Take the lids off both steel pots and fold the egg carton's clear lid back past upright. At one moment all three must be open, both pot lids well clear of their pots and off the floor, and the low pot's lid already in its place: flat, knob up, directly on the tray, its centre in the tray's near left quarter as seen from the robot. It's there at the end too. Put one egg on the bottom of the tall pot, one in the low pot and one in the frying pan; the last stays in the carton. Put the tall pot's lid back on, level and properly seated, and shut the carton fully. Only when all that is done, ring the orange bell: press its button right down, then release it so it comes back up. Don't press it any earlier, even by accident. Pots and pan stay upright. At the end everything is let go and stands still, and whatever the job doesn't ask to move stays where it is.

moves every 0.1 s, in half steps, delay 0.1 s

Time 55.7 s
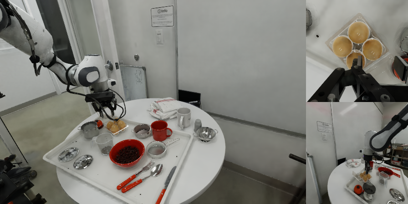C527 R423621451499600502400499494051e384492359

R535508541494512497500
R530508534494512497500
R524508529494510497500
R521508525494510497500
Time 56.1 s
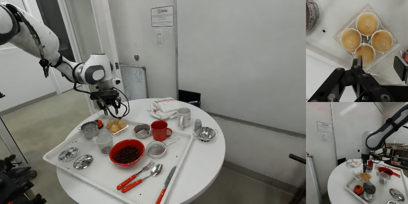C527 R427621456498600502400498498051e386497361

R519506523496510497500
R519506521496508497500
R520506519494508497500
R516506514494508497500
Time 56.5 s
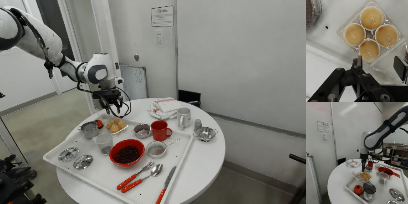C527 R429622458498600503400498499051e387500361

R511506511495508495500
R507506507495506495500
R505504505495506495500
R504504503494504497500
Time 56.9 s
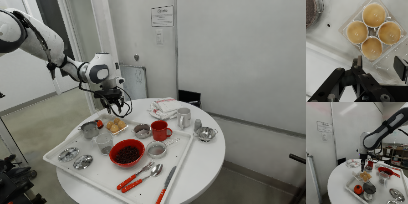C527 R430622459498600503400498500051e388501362

R504502503494504497500
R504502503495504495500
R504504503
hold
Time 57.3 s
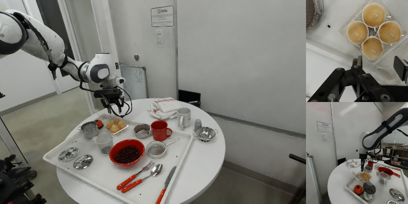C527 R430622460499600501400499503051e388503362

hold
R504500497
R504498497
R504496497
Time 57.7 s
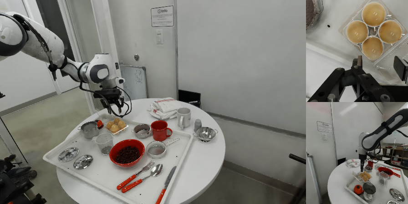C527 R430623460500600500400500503051e387504363

R503496496
R500498498
hold
hold
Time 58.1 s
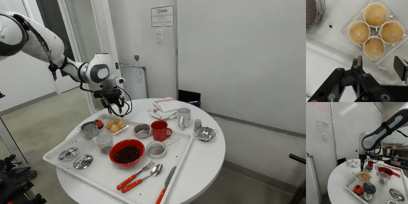C527 R431623460501600500400501503051e387504363

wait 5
R496498497
R496498497
R496498497
R496498497
R494520499502498502507
R494536501502498502507
R496542501
R501550504
R503552508502496498500
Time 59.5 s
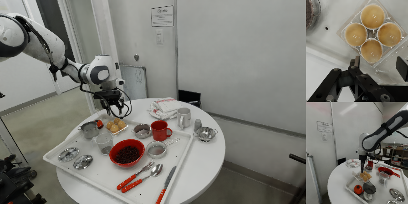C527 R429626458499600499400499503058e388505363

R506548513504496499500
R508542517504496497500
R510536519504496497500
R510534519506496497500
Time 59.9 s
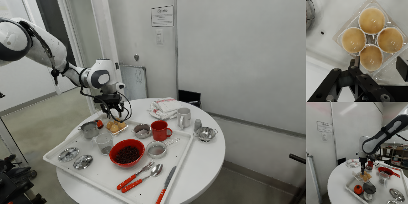C527 R429630458498600498400498503058e388508364

R510534519506496497500
R512536520506496497500
R512534520504496497500
R512528520504496497500
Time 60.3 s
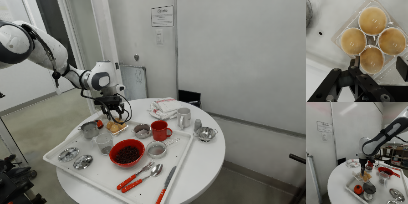C527 R429633458498600498400498503058e388509364

R510522519506496497500
R510518519506496497500
R510516517504496497500
R510516517504496497500
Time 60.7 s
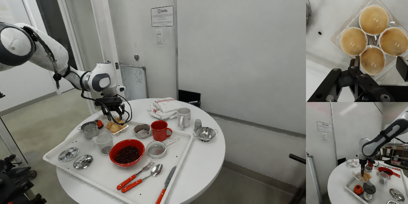C527 R429634458499600499400499502058e388511365

R508514513
R507512509
R505508505
R504502503
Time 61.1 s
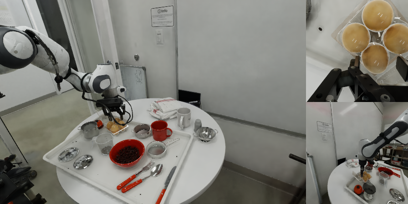C527 R430636460500600500400500501058e389513365

hold
R500496500
R498496498
R499496496
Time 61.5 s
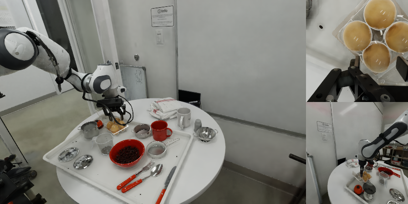C527 R430636461500600501400500500058e389514365

R499498496
R499498496
R499498496
R499498496
R499498496
R497498496
R497498496
R496498497
R497498496
R497498496
R497498496
R499498496
R499498496
R498498498
R498496498500500502460
R498496500500500502460
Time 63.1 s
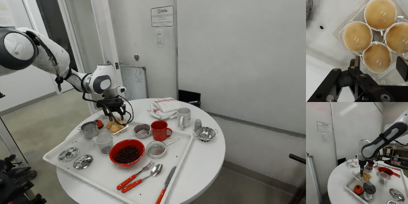C527 R430636460501600500400501500054e389513365

R498496500500500502460
R498498500500500502460
R498498500500500502461
R498500500500500502461
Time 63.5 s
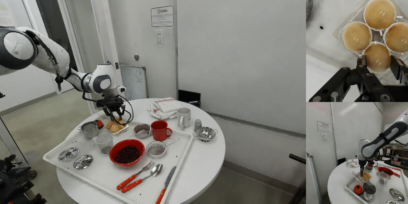C527 R430636460500600500400500500038e389513365

R500500500502500502461
hold
hold
hold
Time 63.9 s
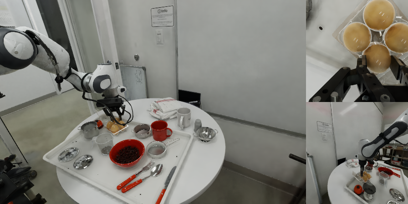C527 R430636460500600500400500501038e389513365

hold
R498498502
R498496502
R498482502
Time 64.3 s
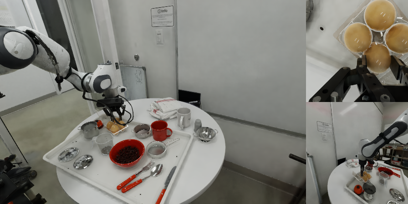C527 R430636460499600500400499500038e389512365

R498468500
R498426498
R496388497
R515368476
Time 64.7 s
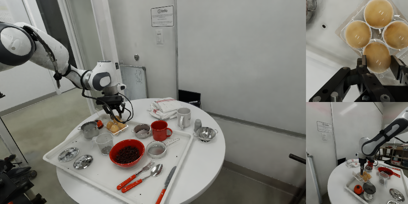C527 R430630461499600501400499501038e389509364

R532364454
R552404428
R566448414494500497490
R571482408494500497490
